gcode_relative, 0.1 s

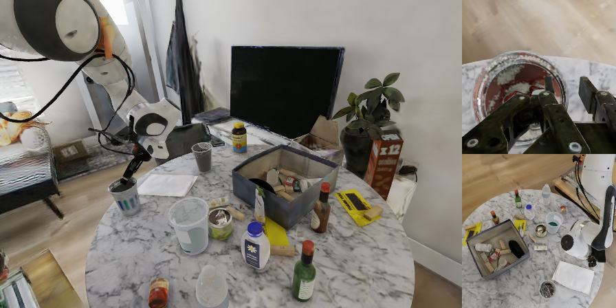R 425 367 115, -51 40 -76, 71 69 -12, 32. Camera 159 -412 578, 66 59 -48, 64 -77 -6

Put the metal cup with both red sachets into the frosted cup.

G91 G1 X0.0 Y0.0 Z0.0 A0.0 B0.0 C0.0 S31.6
